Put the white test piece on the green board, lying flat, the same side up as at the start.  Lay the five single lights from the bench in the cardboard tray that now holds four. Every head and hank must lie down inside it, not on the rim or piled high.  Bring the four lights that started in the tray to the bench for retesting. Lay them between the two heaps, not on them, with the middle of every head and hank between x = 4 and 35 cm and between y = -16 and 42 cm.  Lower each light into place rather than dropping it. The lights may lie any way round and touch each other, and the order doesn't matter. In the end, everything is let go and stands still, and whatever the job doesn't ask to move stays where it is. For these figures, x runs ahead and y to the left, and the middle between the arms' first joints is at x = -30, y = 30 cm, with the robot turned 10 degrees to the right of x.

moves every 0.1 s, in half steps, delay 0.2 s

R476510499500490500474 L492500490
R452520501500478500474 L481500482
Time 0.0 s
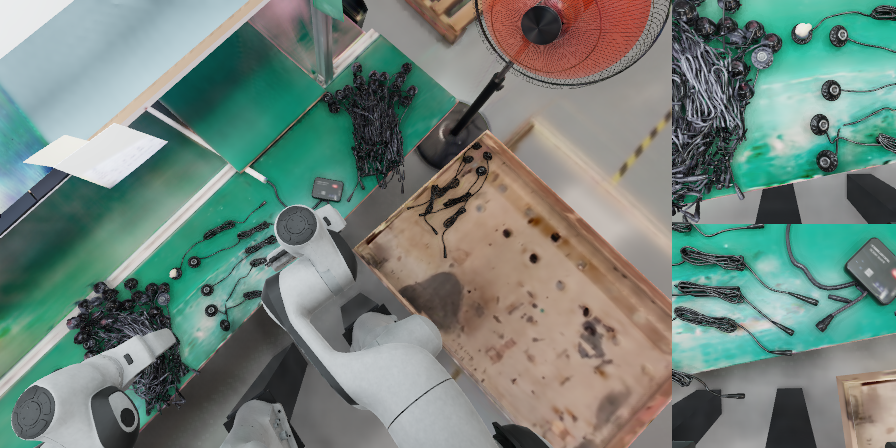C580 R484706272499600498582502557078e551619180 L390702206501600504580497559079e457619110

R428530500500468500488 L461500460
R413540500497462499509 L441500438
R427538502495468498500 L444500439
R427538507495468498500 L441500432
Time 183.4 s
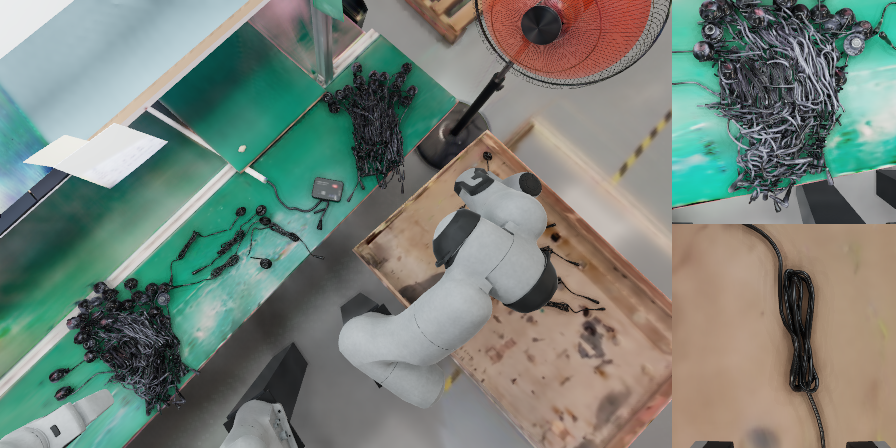C580 R627783314496600501437497578046e570647260 L359702175500600505580497560078e458619111

R456476484499490492500
R456476484497490493500
R456474484498490494500
R461474484498492494500
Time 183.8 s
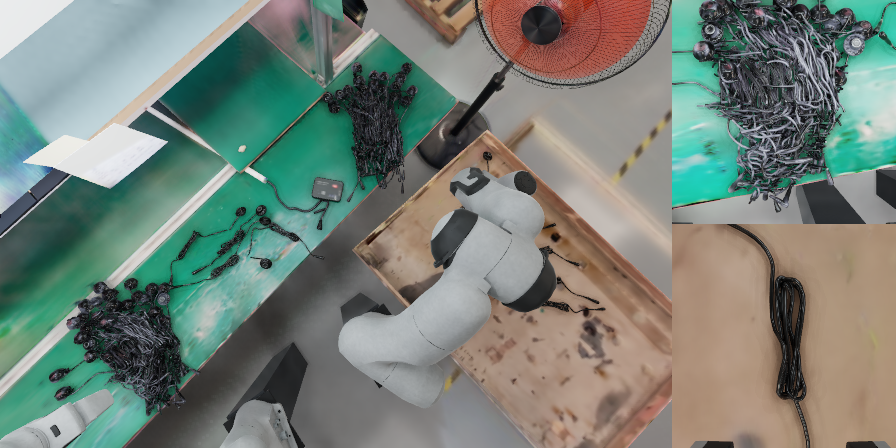C580 R624783315497600501434497575046e569647260 L359702175500600505580497560078e458619111

R468474481500494494500
R474476479500496494500
R477476475500496494500
R477476475498496494500
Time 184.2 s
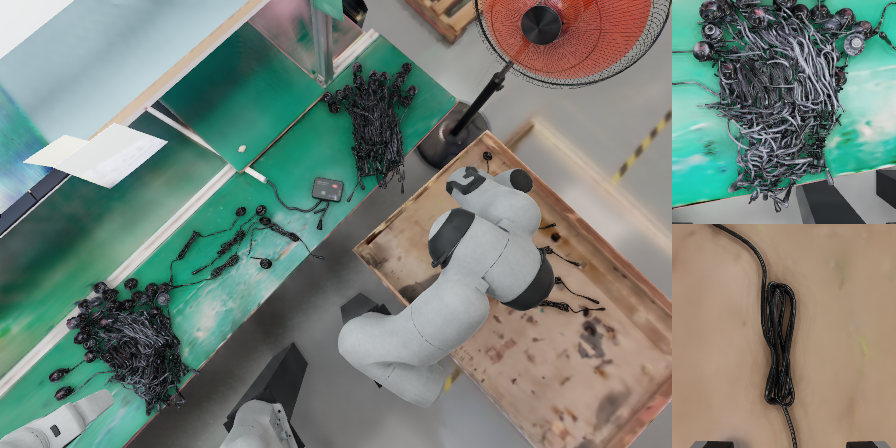C580 R622782316497600501433497574046e568646260 L359702175500600505580497560078e458619111

R477476477498496494500
R477478477
R477486475
R481498475
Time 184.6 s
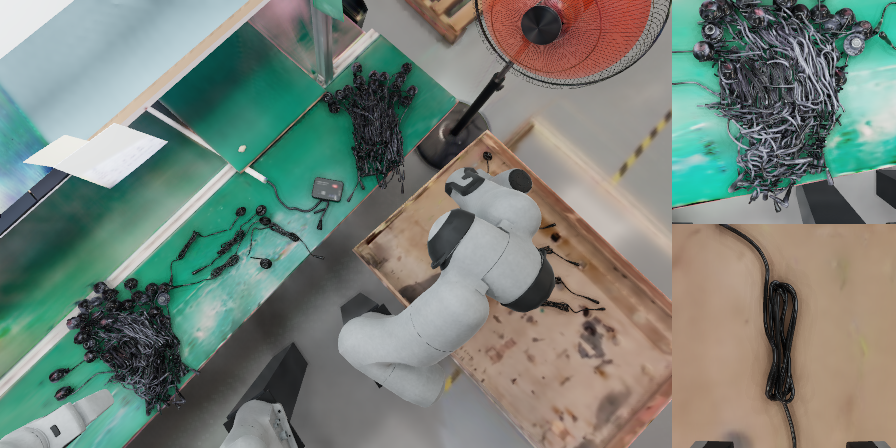C580 R621780316499600502431498572046e567644260 L359702175500600505580497560078e458619111

R489506479
R496512486
R502510495
R505508502
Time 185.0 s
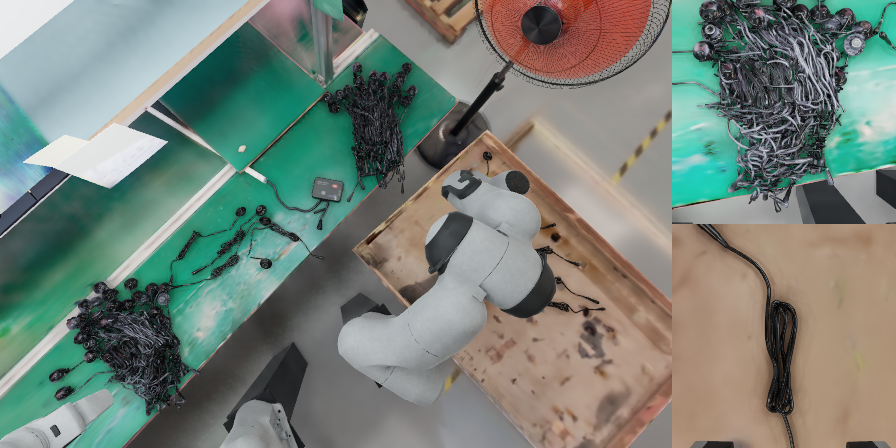C580 R618779313499600501432499573046e566642258 L359702175500600505580497560078e458619111

R505506507
R505506507
R503506507
R505506507
R505506507
R505506507
R505506507
R505506507
R502506504
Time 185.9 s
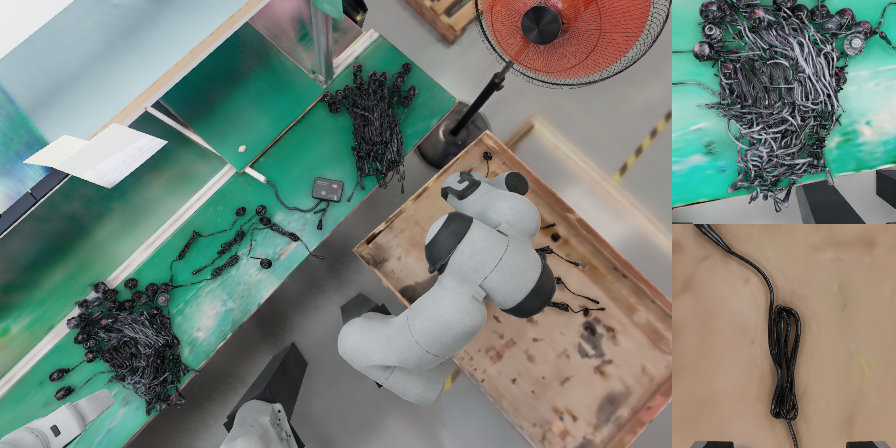C580 R618779313500600500432499573046e566642258 L359702175500600505580497560078e458619111

R501504502
hold
hold
hold
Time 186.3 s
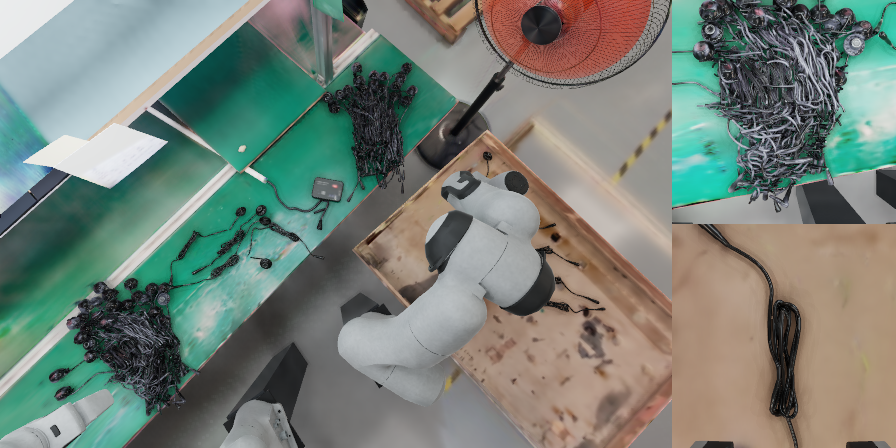C580 R619780313500600500432500573046e566643259 L359702175500600505580497560078e458619111

hold
R487520486500498500500
R475544471500494500500
R472548469500494500500
R471570467500494500500
R476580469501492502500
R483572475503492501500
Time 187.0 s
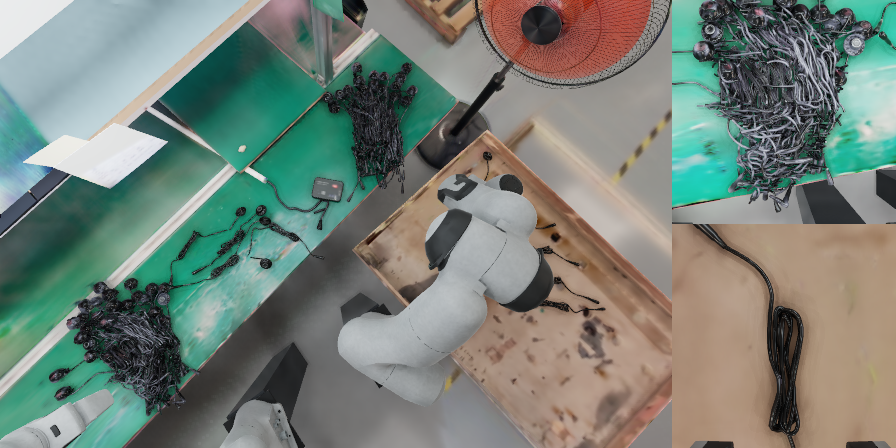C580 R616786311500600499431501573046e567646261 L359702175500600505580497560078e458619111

R490570482503494501500
R497564488
R502556495
R505552502503496503500
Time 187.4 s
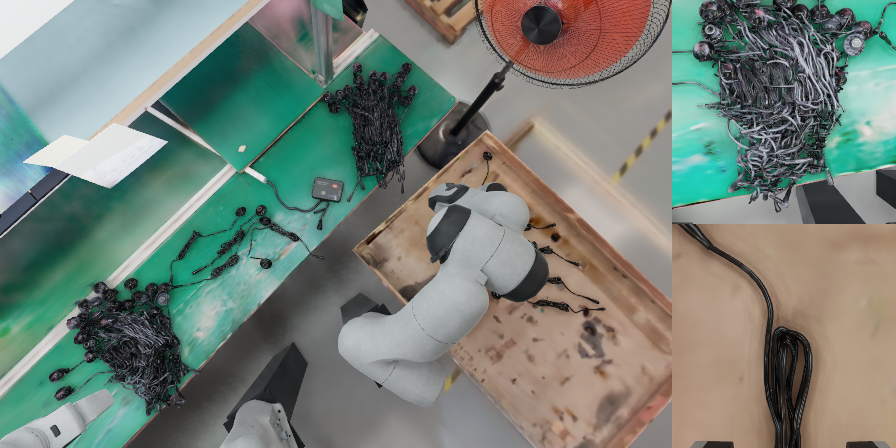C580 R614797308501600498430502572046e570652264 L359702175500600505580497560078e458619111

R506542504503496503500
R506536504505496502500
R506528504505496502500
R505522502505496502500
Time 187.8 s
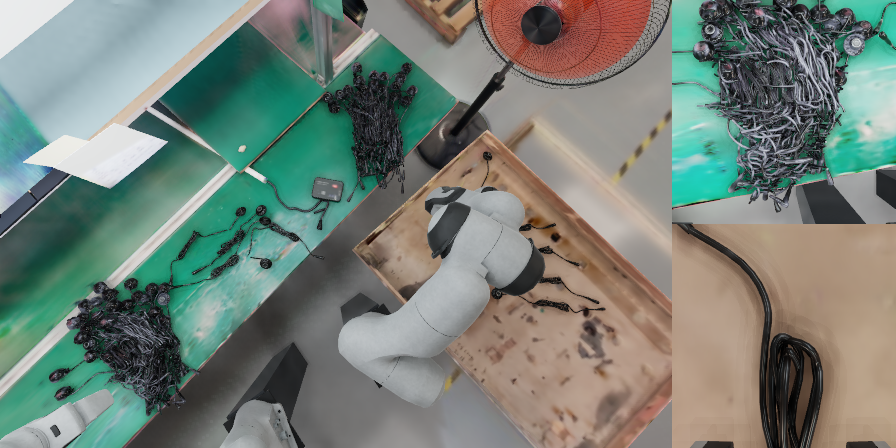C580 R614803308501600498430502571046e572657266 L359702175500600505580497560078e458619111

R505516502
R505512502
R505508502
R503504503
